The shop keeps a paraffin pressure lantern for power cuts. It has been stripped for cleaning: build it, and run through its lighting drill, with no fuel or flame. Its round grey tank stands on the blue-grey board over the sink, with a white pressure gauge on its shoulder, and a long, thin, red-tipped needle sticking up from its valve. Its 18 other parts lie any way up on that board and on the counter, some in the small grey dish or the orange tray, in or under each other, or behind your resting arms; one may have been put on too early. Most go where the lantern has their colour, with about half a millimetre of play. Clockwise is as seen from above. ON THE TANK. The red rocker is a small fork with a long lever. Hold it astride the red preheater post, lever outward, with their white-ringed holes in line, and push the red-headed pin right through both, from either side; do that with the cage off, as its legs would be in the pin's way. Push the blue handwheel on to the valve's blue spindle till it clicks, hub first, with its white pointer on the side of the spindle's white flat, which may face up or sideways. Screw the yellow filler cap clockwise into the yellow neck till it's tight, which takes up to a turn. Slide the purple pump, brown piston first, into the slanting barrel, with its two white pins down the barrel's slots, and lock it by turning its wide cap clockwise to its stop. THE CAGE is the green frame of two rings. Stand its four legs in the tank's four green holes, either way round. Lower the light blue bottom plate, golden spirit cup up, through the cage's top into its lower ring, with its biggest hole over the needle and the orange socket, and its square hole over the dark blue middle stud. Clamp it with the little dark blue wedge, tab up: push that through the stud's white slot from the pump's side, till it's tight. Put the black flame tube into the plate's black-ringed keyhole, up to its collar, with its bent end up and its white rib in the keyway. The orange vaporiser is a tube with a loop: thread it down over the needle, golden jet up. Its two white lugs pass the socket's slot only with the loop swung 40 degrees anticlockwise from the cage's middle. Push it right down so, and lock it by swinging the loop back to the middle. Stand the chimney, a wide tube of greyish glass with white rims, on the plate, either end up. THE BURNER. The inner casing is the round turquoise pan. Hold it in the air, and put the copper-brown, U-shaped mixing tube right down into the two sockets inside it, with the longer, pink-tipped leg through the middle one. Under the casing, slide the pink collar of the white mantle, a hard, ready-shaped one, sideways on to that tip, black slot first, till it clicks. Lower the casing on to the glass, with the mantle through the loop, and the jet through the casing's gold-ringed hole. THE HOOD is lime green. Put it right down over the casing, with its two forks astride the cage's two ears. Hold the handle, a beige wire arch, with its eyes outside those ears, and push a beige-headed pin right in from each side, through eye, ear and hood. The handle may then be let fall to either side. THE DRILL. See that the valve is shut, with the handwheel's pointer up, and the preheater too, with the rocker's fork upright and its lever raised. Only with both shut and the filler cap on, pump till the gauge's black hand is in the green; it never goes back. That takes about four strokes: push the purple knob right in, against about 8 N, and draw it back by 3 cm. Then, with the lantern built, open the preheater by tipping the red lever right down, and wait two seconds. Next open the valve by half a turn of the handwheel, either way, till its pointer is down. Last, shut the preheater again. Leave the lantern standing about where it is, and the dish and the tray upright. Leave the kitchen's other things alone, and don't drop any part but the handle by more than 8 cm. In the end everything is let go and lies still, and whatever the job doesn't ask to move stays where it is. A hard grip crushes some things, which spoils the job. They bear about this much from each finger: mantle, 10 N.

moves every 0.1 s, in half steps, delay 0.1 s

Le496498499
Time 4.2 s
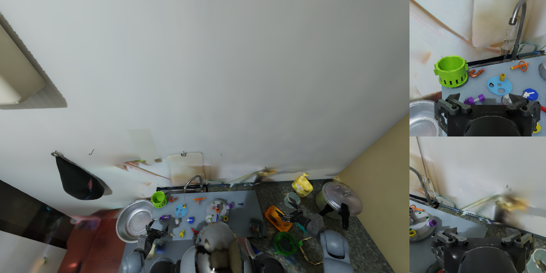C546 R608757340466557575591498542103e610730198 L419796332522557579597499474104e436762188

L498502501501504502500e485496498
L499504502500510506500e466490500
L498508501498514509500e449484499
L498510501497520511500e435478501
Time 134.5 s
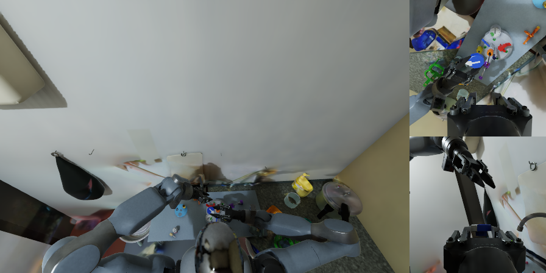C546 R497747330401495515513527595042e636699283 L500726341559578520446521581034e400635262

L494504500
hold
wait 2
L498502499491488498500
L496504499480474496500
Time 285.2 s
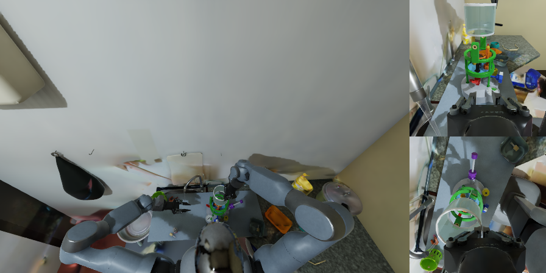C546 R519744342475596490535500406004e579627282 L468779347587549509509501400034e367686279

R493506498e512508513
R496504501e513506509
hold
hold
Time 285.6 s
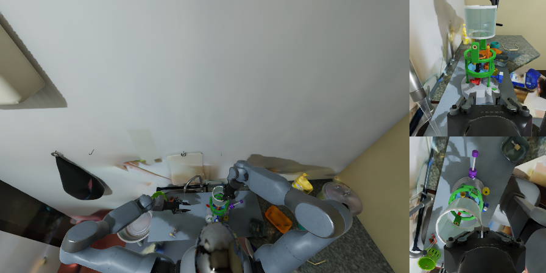C546 R518745342475596490536499407004e580628284 L468779347587549509509501400034e367686279

hold
R501508504
R501518504502500499497
R502532499
R503540497
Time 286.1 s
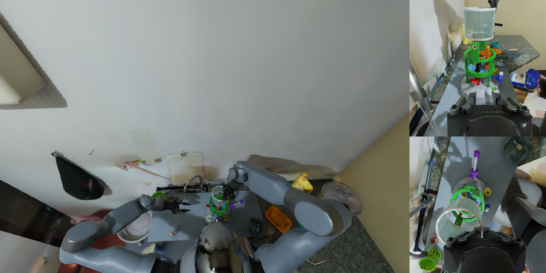C546 R518747343475596491536501407004e580628285 L468779347587549509509501400034e367686279

R503548495
R503552495e505514532
R503550495e508516533
R500546494
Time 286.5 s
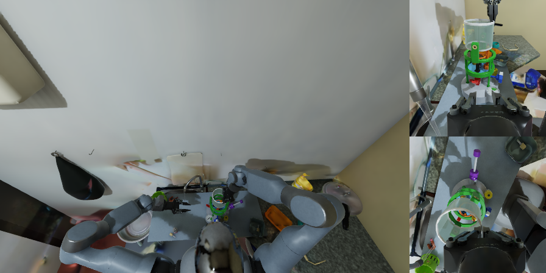C546 R518756343476597491536501407004e580630290 L468779347587549509509501400034e367686279

R501538496
R503532495
R501538498
R502546499
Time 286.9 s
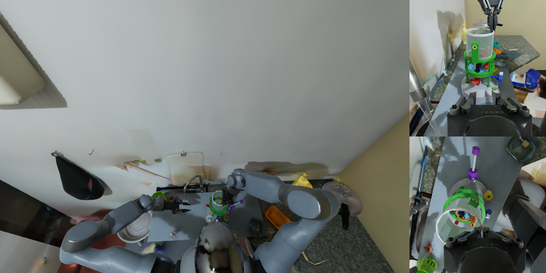C546 R518764342475596491537500407004e580632295 L468779347587549509509501400034e367686279

R502530499
R502524499e510514518
R502526499e510516520
R500526500
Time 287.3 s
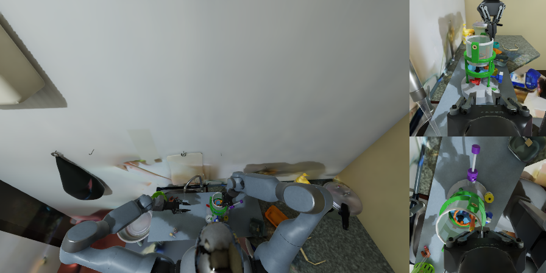C546 R518770342476597490537500407004e580635300 L468779347587549509509501400034e367686279

R500518500
R502514499
R502514499
R502514499
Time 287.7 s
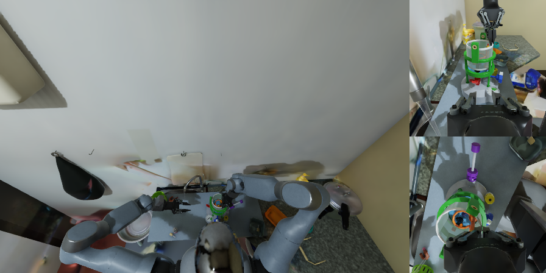C546 R518774342475596490537500407004e580637303 L468779347587549509509501400034e367686279

R502508499
R502508499
R502510499e509508508
R502512499e509510510
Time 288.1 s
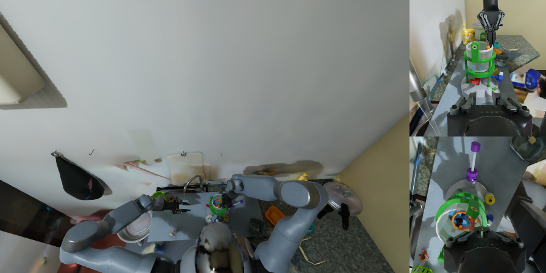C546 R518776342476596490537500407004e580637304 L468779347587549509509501400034e367686279

R500508500
R502504499
hold
hold
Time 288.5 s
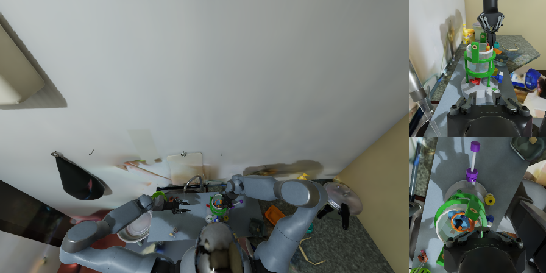C546 R518777342476596490537500407004e581639306 L468779347587549509509501400034e367686279

hold
R501500502
R501498502
R501498502500500500514
R501500502500500500506
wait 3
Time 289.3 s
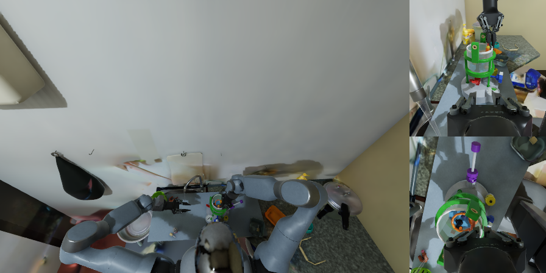C546 R518777342476597491537500407009e581639305 L468779347587549509509501400034e367686279

hold
hold
R504474501 L486510510497496509524
R509448502 L473520521493492517524
R525436515505508503500 L460524533492490523517
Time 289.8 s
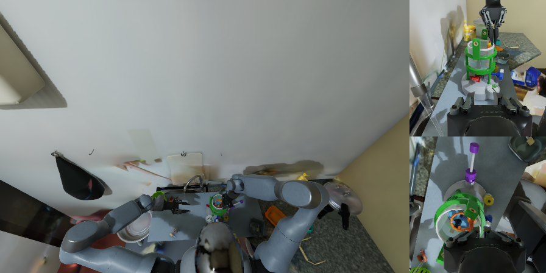C546 R519774342476596490537499407009e582638303 L466781348584553509511499401047e367685279

R541442519508516506500 L449530540490488530505
R530468510506512505500 L467516529495492518500
R534478509504516507540 L471512528496492516500
R552476512507524508540 L461524530492490523500
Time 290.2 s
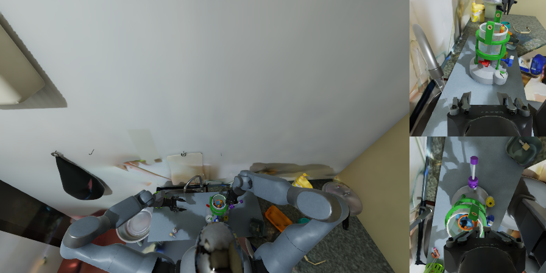C546 R526764345471596496527505404019e591636291 L458787353573567511520494402057e370679283

R550476514507524508540 L466518531494492521500
R547476511507522508540 L466518531494492521500
R557472516509526508540 L458524534492488523500
R548474515509522508540 L465520529495492518500
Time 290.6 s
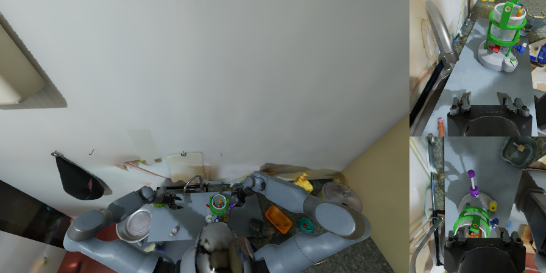C546 R537759349466594507509511401077e601637279 L450792359560579511527493404057e374674288

R548474515509522508526 L464522527493492519500
R557472516507528510513 L459528531490488524500
R548476513507524508500 L466522527494492521500
R548476513509522508500 L466524525494492521500
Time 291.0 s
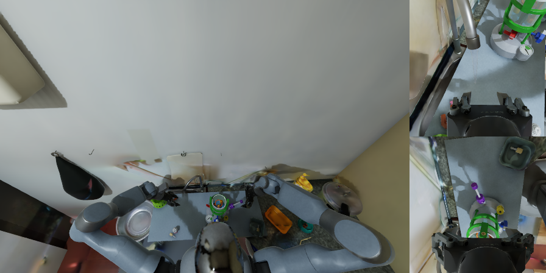C546 R547754351462591517493516401102e608640267 L443796364549587510534492406057e379671294

R555470517509526510500 L459528531490490524500
R548474515507522508500 L466522527491492519500
R549474517507522508500 L465522529493490519500
R558470518509526510500 L459528529492488523500
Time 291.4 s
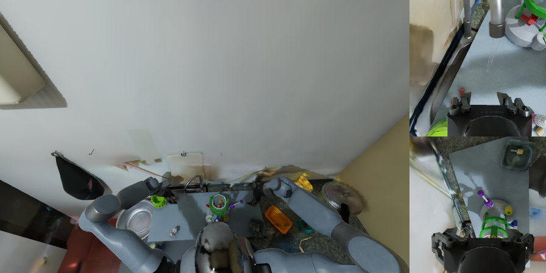C546 R558749355461587529475520405103e612643255 L435801369533594507542492410057e386668303

R551474516509524508500 L466522527494492521500
R549474517509524508500 L466522527492492521500
R558470518509526510500 L459528531490490524500
R551474516507522508500 L467522529493492519500
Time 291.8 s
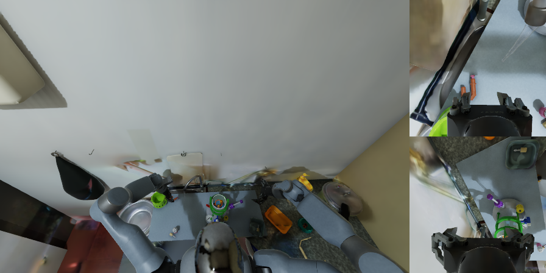C546 R567744358461583540459523412103e613645247 L429806374519598503549493413057e393668310

R553472517507522508500e490498467 L470532526494492516500e554504548
R560468518509528508500e487498462 L472546525495492518500e565510558
R553472515508524506500 L472542519494496516500
R552474514509522508500 L481522508496498507500
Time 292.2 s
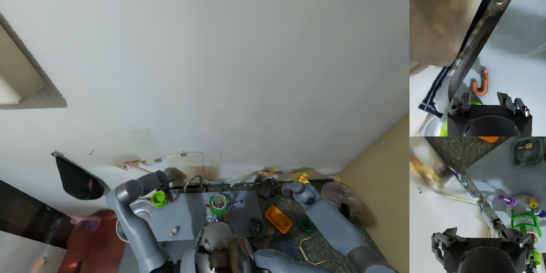C546 R578739361464578551443524422103e611646239 L423812379507600500554496416057e403669319

R562470519509526510500 L493506504
R553474515509522508500 Le528488510
R553474515508522506500 Le533486513
R560470518507528508500 L496498501
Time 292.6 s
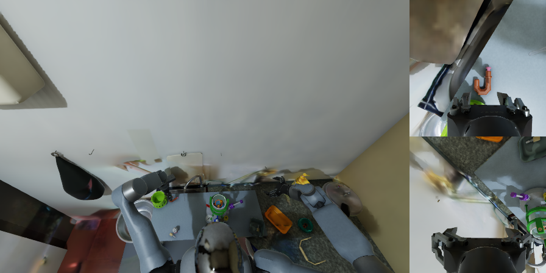C546 R589734364468573560430525433103e611648234 L422815379505600498554496416057e407670322

R555472515507524508500 L499496504
R555476510507524510500 L501496504
R566476510508530512500e490500480 L501496502e528486508
R547484505504520507500e490496486 Le530486510
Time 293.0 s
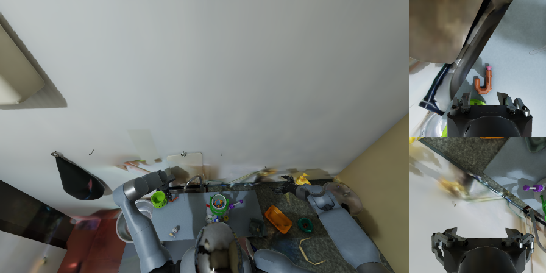C546 R602728368476567570415521451103e610649230 L422814379505600499554496416057e409669323

R540496494503520511500
R547502488504528520500
R547518475499530523500
R538530466497528526500
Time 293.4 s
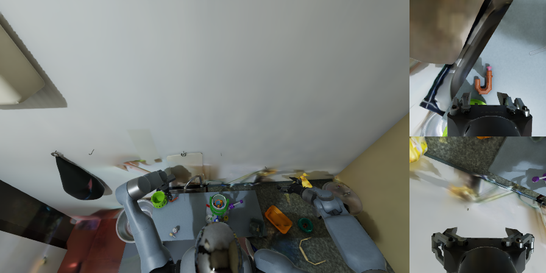C546 R610728366481564575407513465103e609650226 L421814379505600499554496416057e411668324

R537536462498528528500 Le521492506
R534536461498526528500 Le521492506
R534536461498526528500
R534536461496526528500e490500486
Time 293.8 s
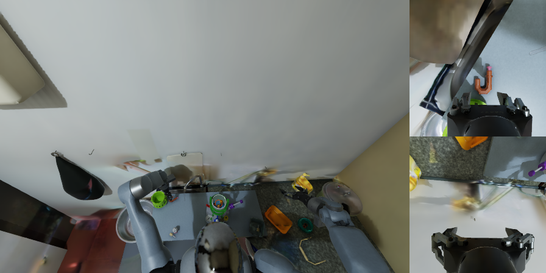C546 R617735359483562577402492484103e608652222 L422814379505600499554496416057e413667324

R531534464497524524500e489496491
R526528469498520520500
R520522475497516518500
R511510486498510509500
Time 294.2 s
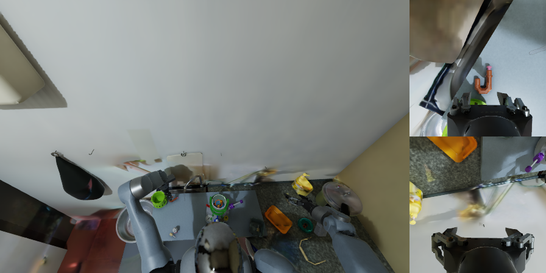C546 R623742352485561578403476500103e607652219 L421814379505600499554496416057e413667325

R511508488500508506500
R511510486500508508500
R511510486498508509500
R510506491500508508500
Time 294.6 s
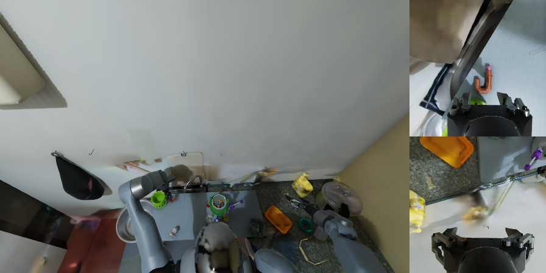C546 R625744350486560578405470506103e606652219 L422814379505600499554496416057e414667325

R508506493500506506500
R508504493499506504500
R507504494499504504500
R506506492499504504500
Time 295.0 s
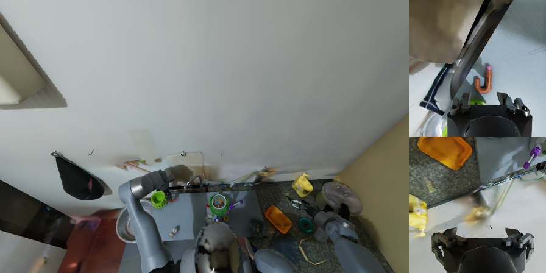C546 R627746348487560579407466510103e606652218 L422814379505600499554496416057e414667325

R507504494502506506500
R505502496 Le509498503
R501502498 Le509498503
hold
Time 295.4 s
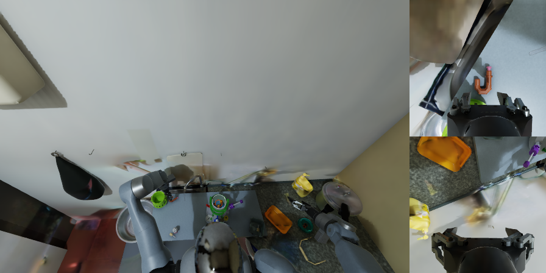C546 R628747347487560579408463513103e606653218 L422814379505600499554496416057e414667325

hold
hold
R512514484497510511500
R526530469497522524500
R537536462496526528500
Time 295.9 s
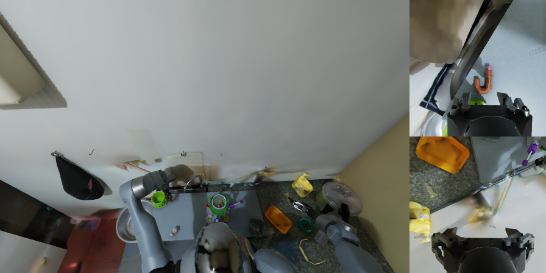C546 R629749345488559579411458517103e606653217 L422814379505600499554496416057e415667325

R536538460496526528500
R537538462497528526500
R536538460498528528500
R534538461496526528500
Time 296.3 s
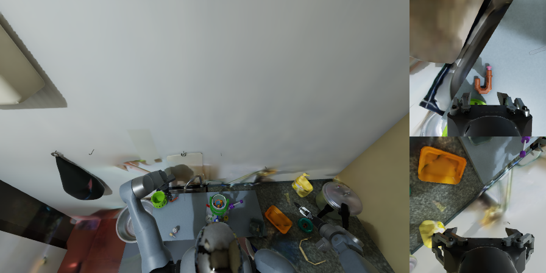C546 R636756337491559580426442535103e607654216 L422814379505600499554496416057e415667325

R537538462496526528500e507500510
R537536462498526528500e510500512
R537540457495526526500
R537540457495526526500
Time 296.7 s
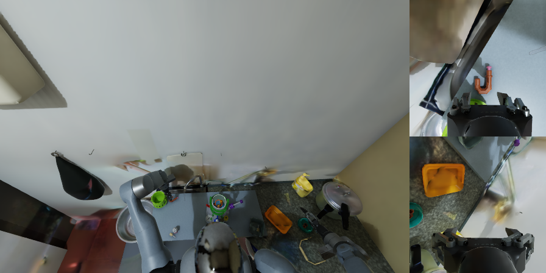C546 R643764330494559581448429548103e609655218 L422814379505600499554496416057e415667325

R536540460496526528500
R537538462496526528500
R537536462495526526500
R536538460495526526500
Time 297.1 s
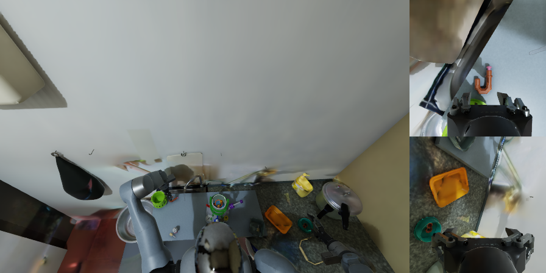C546 R651772321498560580477422558103e612658219 L422814379505600499554496416057e415667325

R536538460496526528500
R538538459496526528500
R538538459495526526500e521506527
R538540459495526526500e522506531
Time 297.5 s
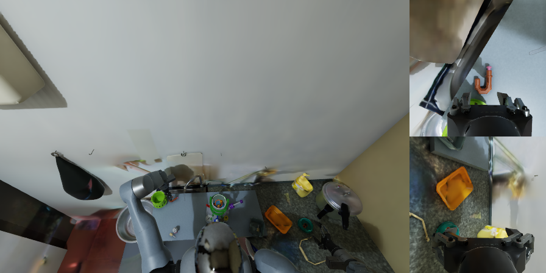C546 R657779314500562579502421562103e615660221 L422814379505600499554496416057e415667325

R535540458495526526500
R537540456495526526500
R537540456495526526500
R537540457495526526500
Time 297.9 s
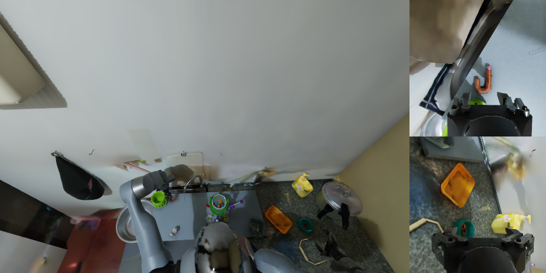C546 R664787306502563577530426560103e620662227 L422814379505600499554496416057e415667325

R537538457495526526500
R537538457495526526500
R537538456495526526500
R537540456495524526500e501550439
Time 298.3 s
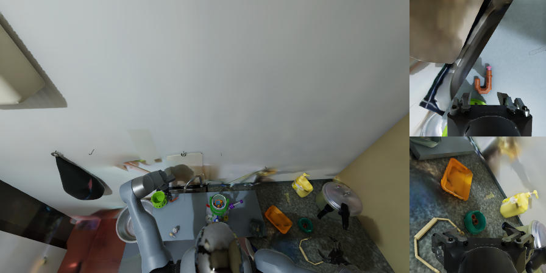C546 R671795298504566575555436554103e624667230 L422814379505600499554496416057e415667325

R539534463497526526500
R541530477500526527500
R536536481496522528500e511554476
R532538515497514530500
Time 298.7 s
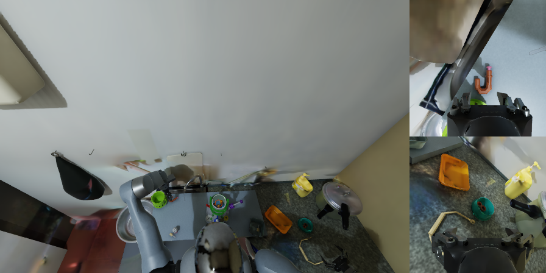C546 R677803290502569572577453543103e626677223 L422814379505600499554496416057e415667325

R527540542498506534500
R517536562497498530500e539574538
R516528560496494522500e528572529
R516520566500494521500
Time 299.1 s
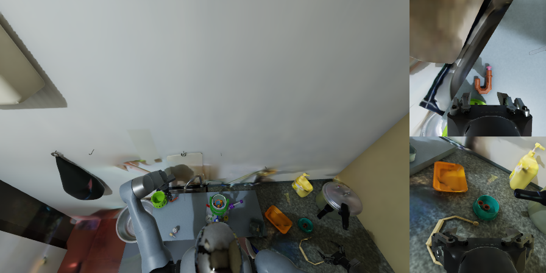C546 R680811299487571570587474542103e632690229 L422814379505600499554496416057e415667325

R514524567500494521500
R515526564498494521500e525576568
R513524559498494520500e519574571
R518510545501496510500
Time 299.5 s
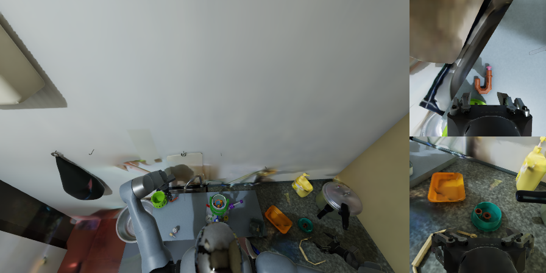C546 R680817312471568568588490547103e638704241 L422814379505600499554496416057e415667325

R512512532499496504500
R506514527498498507500e498550509
R502512533500498506500e495560491
R507504536506502505500
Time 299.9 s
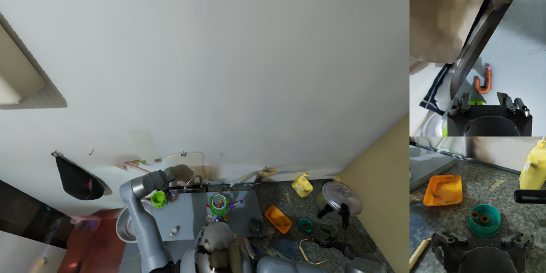C546 R680820318465567565587497550103e639714248 L422814379505600499554496416057e415667325

R504504526504500505500
R502504520
R505504517501502502500e491540492
R501506510e491542490
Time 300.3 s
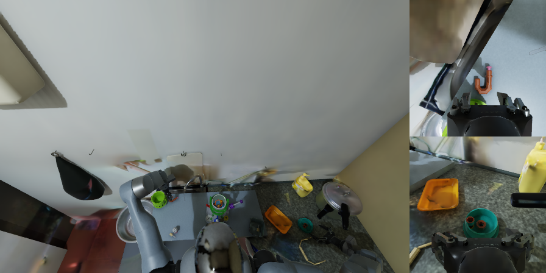C546 R680822323462566565586499551103e638723248 L422814379505600499554496416057e415667325

R503498516505502503500
R502498514
R503502510501500504500
R500504506
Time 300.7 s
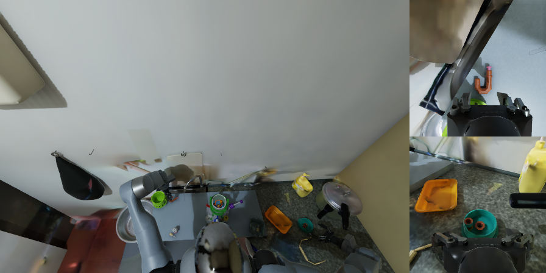C546 R680822325461565566586500551103e636729247 L422814379505600499554496416057e415667325

R504502505
hold
hold
hold
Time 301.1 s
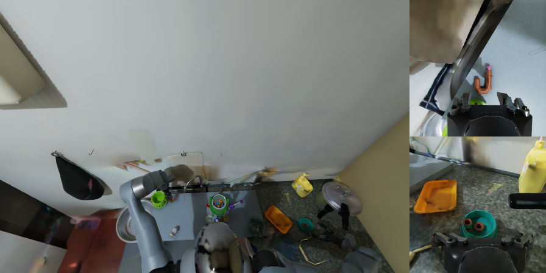C546 R680822326461564566586501551103e636731249 L422814379505600499554496416057e415667325

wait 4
R490514509498502499500
R484526517495502497500
R479524519495498497500
R485516519
R488512516e493516492
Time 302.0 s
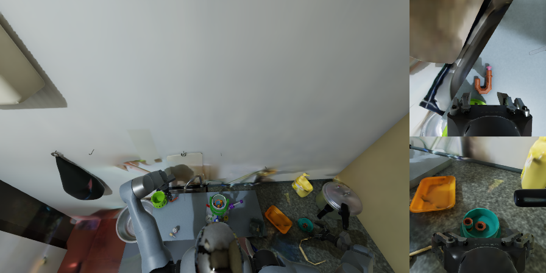C546 R678827328463567564587501550103e636730248 L422814379505600499554496416057e415667325

R492510515e493520490
R496502514
R499500511
R498504507
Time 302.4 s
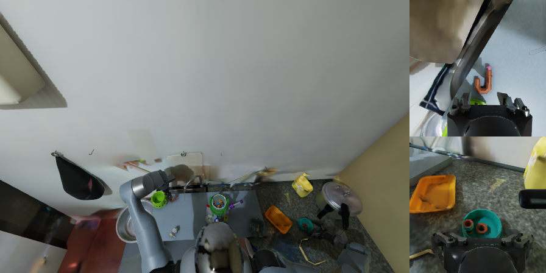C546 R676829331462567564587501550103e635733248 L422814379505600499554496416057e415667325

R496506507
R496508507
R495506510
R498504507e496510493
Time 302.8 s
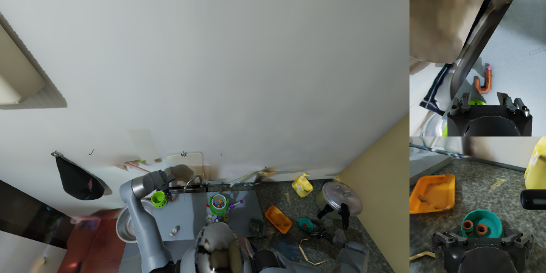C546 R676830332462567564587501550103e635734248 L422814379505600499554496416057e415667325

R499502504500500500469e495508491
R500496506502502499469
R501496504502502499477
R498498501500500500486
